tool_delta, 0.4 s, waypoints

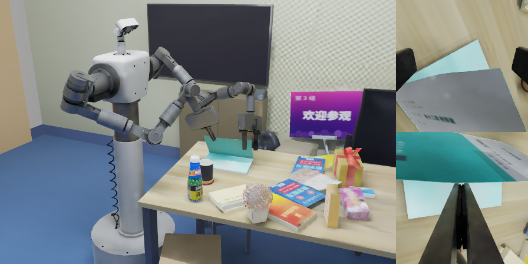R 83 712 1856, 46 88 12, 85 -40 -34, 0. L 278 749 1810, -2 91 -42, -68 -32 -66, 93. Camera 877, 0 34 94, 100 0 0

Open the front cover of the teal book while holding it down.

R497499501500500500500 L498496496500500500501
